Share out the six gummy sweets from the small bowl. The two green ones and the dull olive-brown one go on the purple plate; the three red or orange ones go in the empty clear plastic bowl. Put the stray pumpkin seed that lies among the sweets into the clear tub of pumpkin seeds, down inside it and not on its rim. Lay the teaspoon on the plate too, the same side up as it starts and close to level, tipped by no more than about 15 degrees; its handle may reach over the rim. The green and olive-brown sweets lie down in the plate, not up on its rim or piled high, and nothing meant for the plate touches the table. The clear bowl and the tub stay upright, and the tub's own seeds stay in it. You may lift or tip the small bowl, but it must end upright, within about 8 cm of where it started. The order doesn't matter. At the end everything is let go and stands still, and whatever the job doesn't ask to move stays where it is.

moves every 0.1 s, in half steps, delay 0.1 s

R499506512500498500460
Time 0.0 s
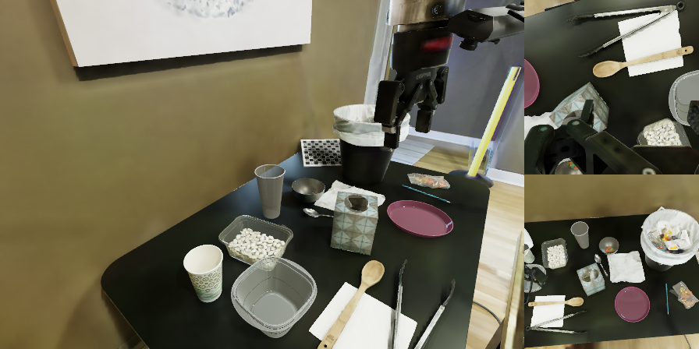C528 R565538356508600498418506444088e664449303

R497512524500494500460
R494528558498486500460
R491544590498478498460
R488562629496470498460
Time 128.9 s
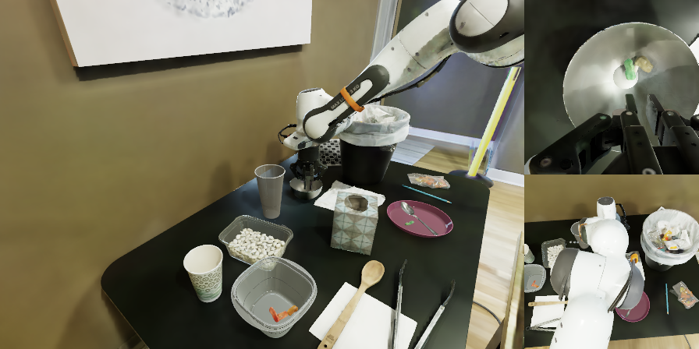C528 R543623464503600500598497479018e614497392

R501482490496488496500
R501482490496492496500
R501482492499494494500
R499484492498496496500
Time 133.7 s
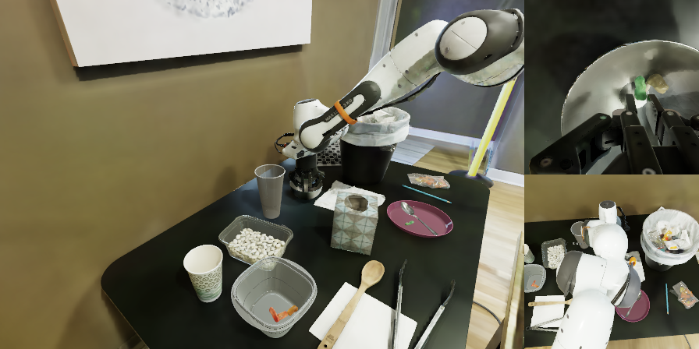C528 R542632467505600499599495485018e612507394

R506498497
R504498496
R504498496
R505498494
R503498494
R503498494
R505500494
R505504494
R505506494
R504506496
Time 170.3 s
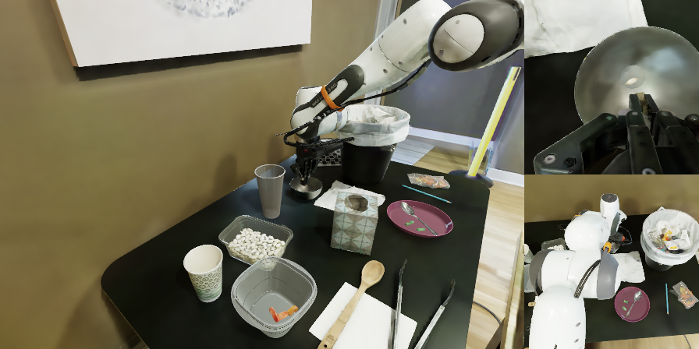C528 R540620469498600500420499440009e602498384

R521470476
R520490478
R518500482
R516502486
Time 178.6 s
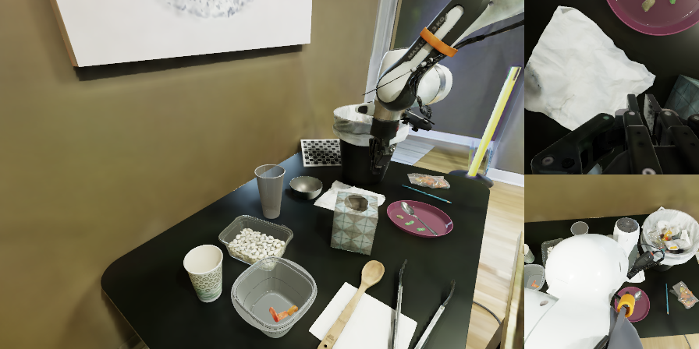C528 R589595441498600500502500400014e633455361

R344532592502376498500
R339544596502376500500
R337558597502378500500
R335570599502378500500
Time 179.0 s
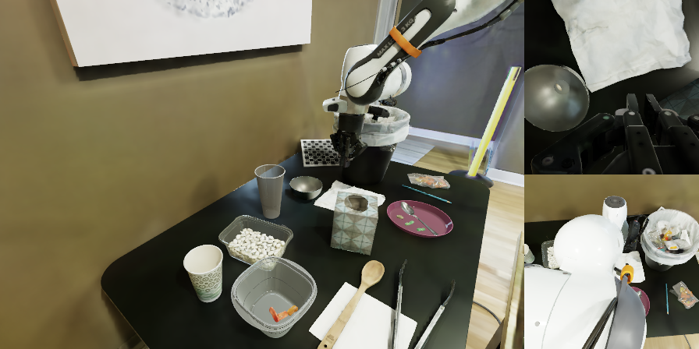C528 R566593450498600500561501421014e627463370

R351590593502392500500
R364608584502406500500
R404618568502436502500
R436620554502460502500
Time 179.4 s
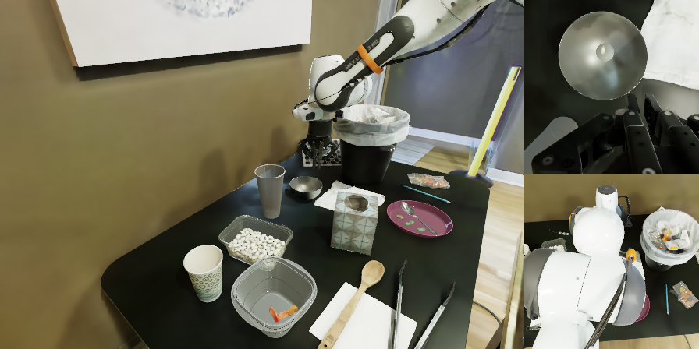C528 R546601459498600500593502464014e619477382

R464604538502478500500
R477586530502490500500
R481564524504494502500
R484552522
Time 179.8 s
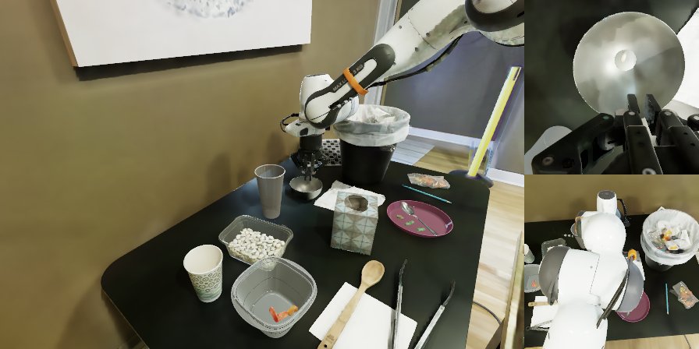C528 R542613462498600498597501475014e615488388

R486542521506498503500
R486538519506498503500
R486536519506498503500
R486534519506498503500
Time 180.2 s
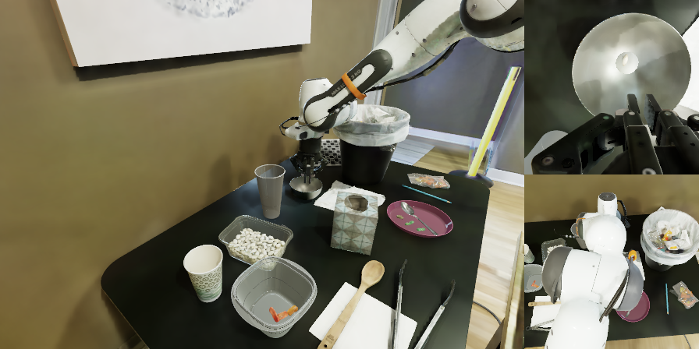C528 R542616462498600497597501476014e615491389

R486532519506498503500
R486532517506498503500
R486530517506498503500
R486530517506498503500
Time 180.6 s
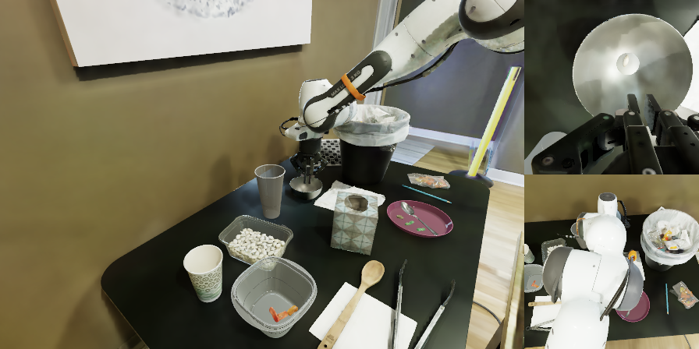C528 R542616462498600498597501476014e615492389

R488528515
R491520511
R495510508
R498500504
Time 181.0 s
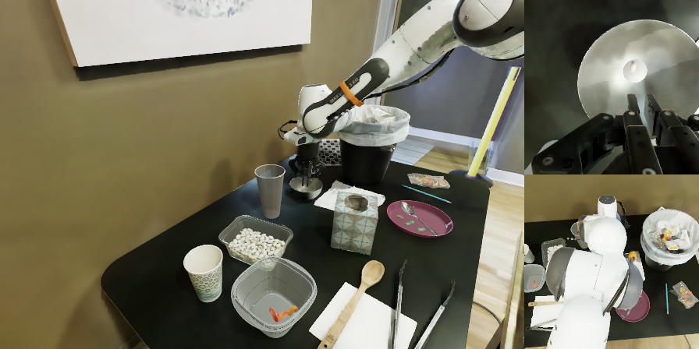C528 R540621464497600500597503477014e614495390

R500494502
R502494500
R504494496
R504496496
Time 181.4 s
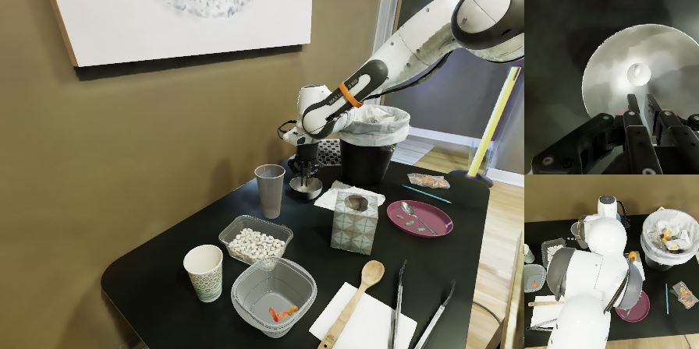C528 R539620465497600500597503477014e614495390

R505498494
R505498494
R505498494
R506498497
R506496497
R508510501498502498500
R510524505
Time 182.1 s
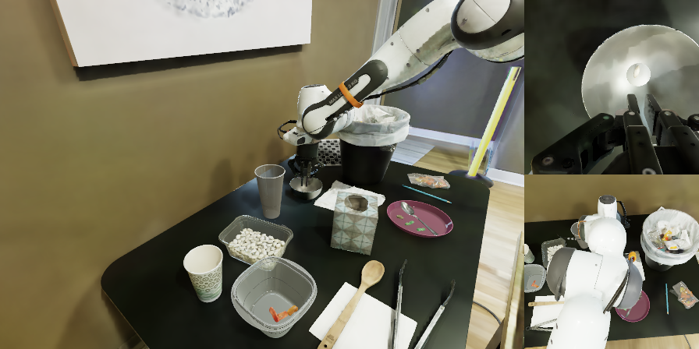C528 R540620465497600500597503477014e614495391

R511540511496504498500
R509556513
R503560514
R495556514
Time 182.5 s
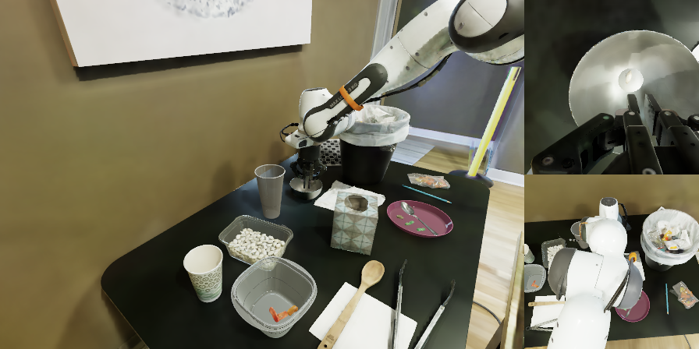C528 R542624465499600499597501475014e614497391

R488546515
R486536515
R484528514
R486524515
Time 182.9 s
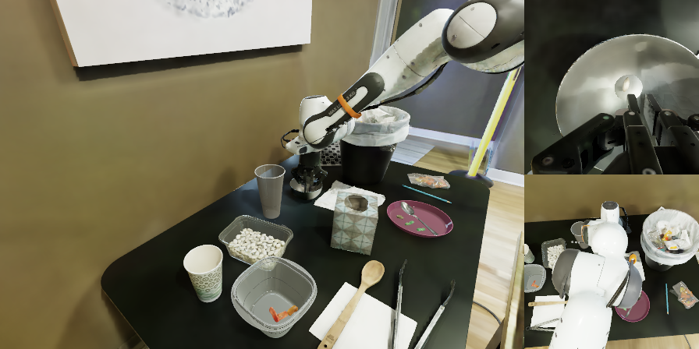C528 R543630465499600498597500474014e613501392

R486520515
R488518515
R489516513
R489514513
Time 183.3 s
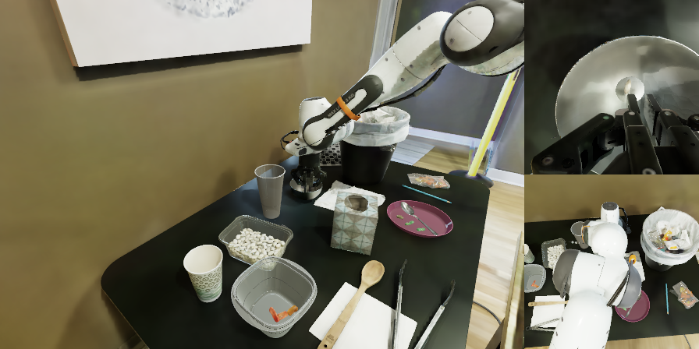C528 R543631466499600498597500474014e612502393

R489514513
R489512511
R491510507
R493506505
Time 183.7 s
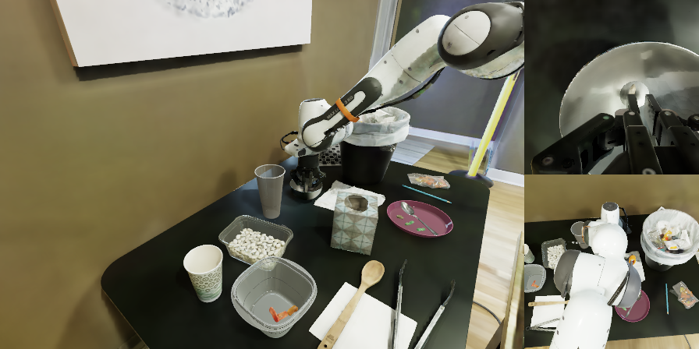C528 R542632467499600499597501474014e612504393

hold
hold
hold
R502496496
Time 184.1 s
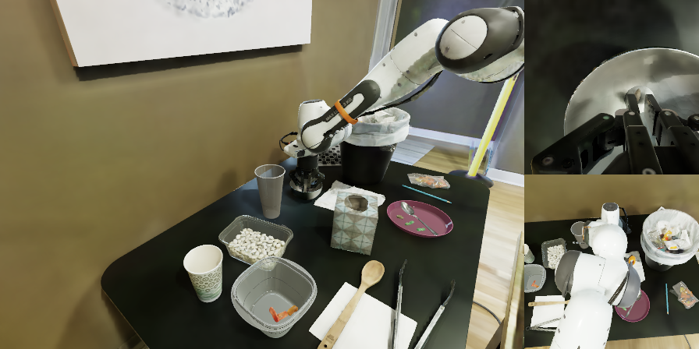C528 R541633468498600499597502474014e612505393

R502498496
R503498494
R503498494
R503498494
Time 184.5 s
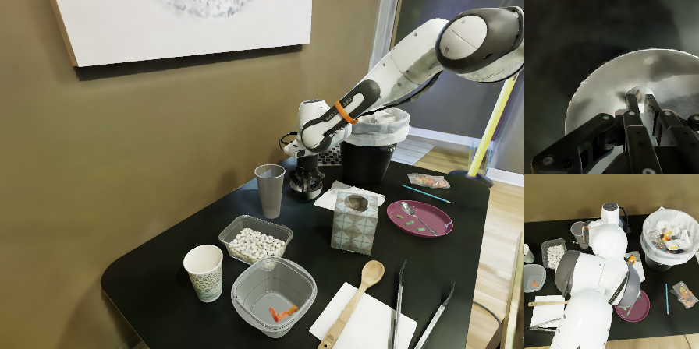C528 R541633468498600499597502475014e612505393

R503498494
R503498494
R502502496
R500506496
R500508496
R500510496
R500512498
R498512498
R498512500
R498510502
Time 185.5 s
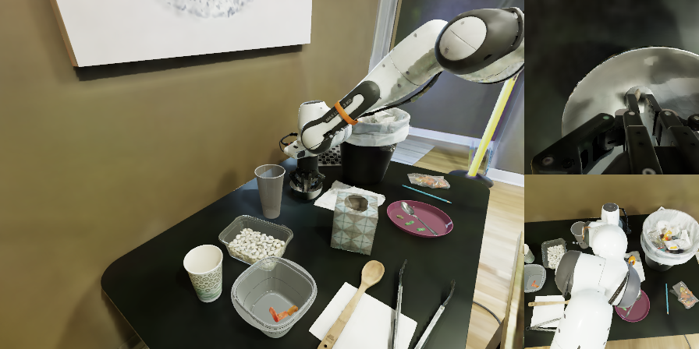C528 R541634467498600499597501475014e612506393

R498508502
R498506504
R498506504
R496504504
R496504504
R495504506
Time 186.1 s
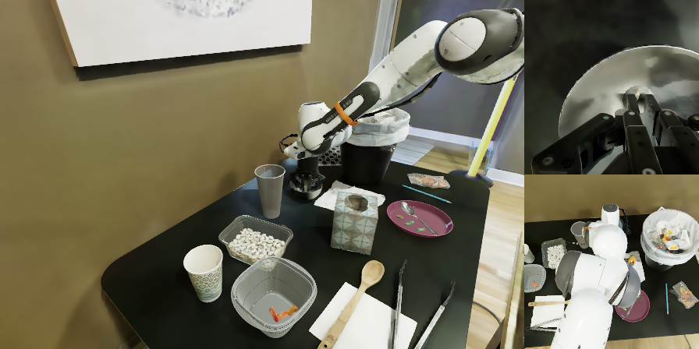C528 R541634467498600498597501475014e612506393

R495502506
R495502506
R498502504
hold
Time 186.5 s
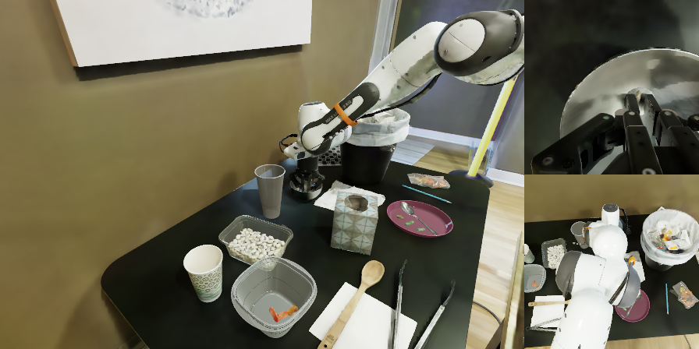C528 R541635467498600498597501475014e612507394

hold
hold
hold
R500502498500500500486
R500502498500500500486
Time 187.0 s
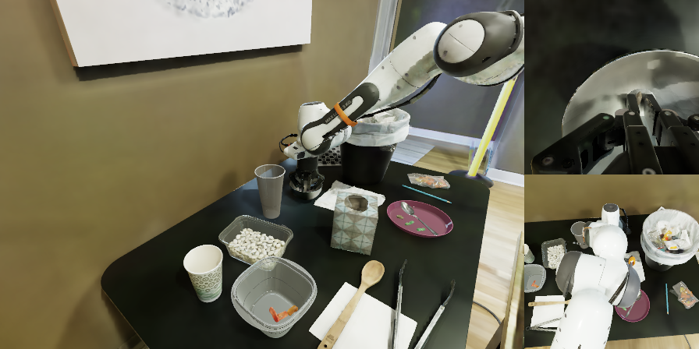C528 R541635468498600499597502475013e612507394

R500502498500500500488
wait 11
R500490498
R500480498
R502446498
R504414498
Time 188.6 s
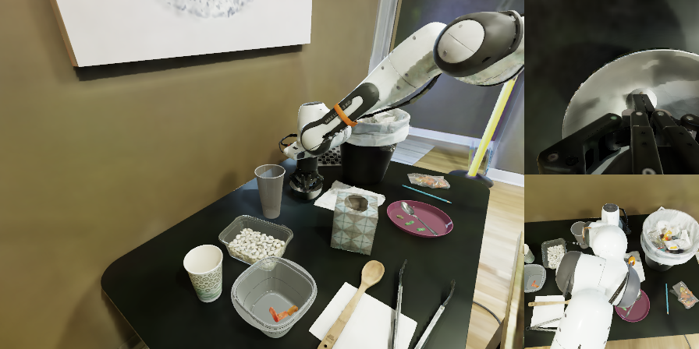C528 R541635467498600499597502475003e612506393

R510386497
R519372490498500496497
R528388481495502493497
R531410475495502493496
